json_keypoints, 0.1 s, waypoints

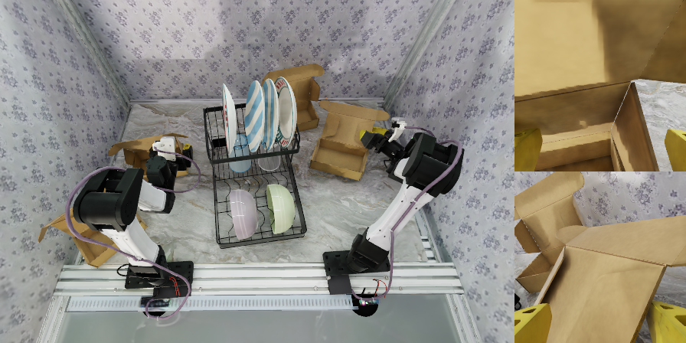R 434 -429 111, 86 50 -10, 42 -81 -40, 61. L 412 276 111, 98 -1 -18, -2 -100 -5, 79. Camera -141 9 852, 50 -3 -86, -6 -100 -1
{"right": {"points": [331.0, -489.2, 122.2, 417.3, -396.7, 126.9, 451.5, -462.0, 94.3]}, "left": {"points": [294.1, 277.7, 132.4, 411.1, 226.9, 108.1, 413.1, 326.1, 113.2]}}

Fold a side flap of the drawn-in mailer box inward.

{"right": {"points": [313.5, -484.5, 137.6, 394.1, -387.0, 137.2, 435.9, -454.3, 127.3]}, "left": {"points": [291.1, 305.2, 141.1, 400.0, 239.8, 113.5, 415.5, 338.1, 122.8]}}
